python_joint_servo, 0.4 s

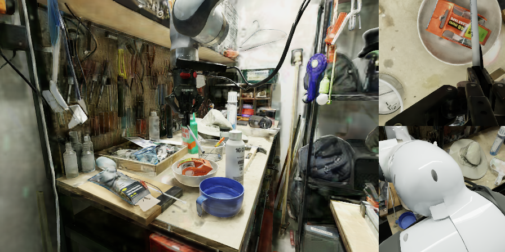R joints -10 11 5 -107 4 116 28, 590 -27 178, -7 9 -99, 56 82 4, 9. Camera 310 480 276, 46 -87 -19, -88 -47 -1
arm.servo_j([-0.167, 0.183, 0.095, -1.875, 0.066, 2.019, 0.483])
arm.gripper.move(0.009)

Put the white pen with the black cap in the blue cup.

arm.servo_j([-0.060, 0.135, 0.215, -1.979, -0.028, 2.027, 0.144])
arm.gripper.move(0.000)
